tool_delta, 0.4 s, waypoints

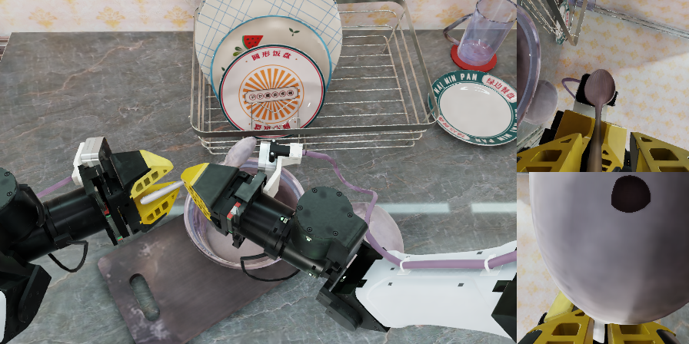R -85 498 297, -85 -6 52, -2 100 7, 7. L -115 494 296, 88 3 47, -10 -97 24, 30. Camera 707, 0 85 52, 100 0 0

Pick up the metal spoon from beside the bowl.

R511501500499505501493 L493493499502496500501
